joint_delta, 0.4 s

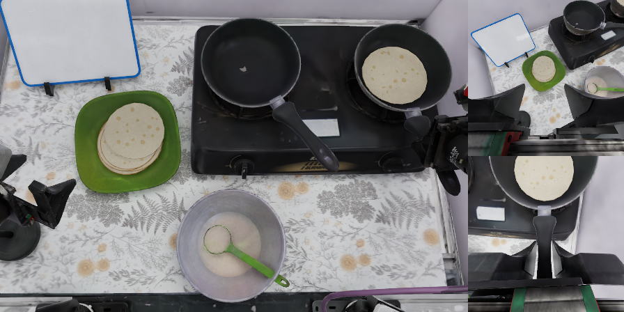R joints -25 83 71 -38 -22 -21, 353 -412 195, 70 7 -71, 10 -100 -1, 30. L joints 14 53 65 -44 34 19, 270 283 296, 82 -38 -43, -42 -91 0, 92. Camera 145 -3 852, 26 -3 -96, -1 -100 3

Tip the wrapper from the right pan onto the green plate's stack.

R482482620400470500470 L500500500500500500501
